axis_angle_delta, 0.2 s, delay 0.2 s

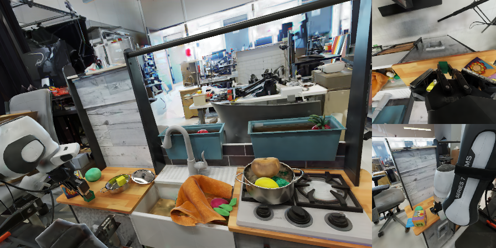R 528 240 151, 26 -3 -97, 11 99 0, 29. Camera 188 -407 537, 85 42 -31, 38 -90 -20

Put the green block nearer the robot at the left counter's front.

position: 1.0 0.5 -1.0; rotation: 0.33 -0.72 0.60 2.0; gripper: 0.0
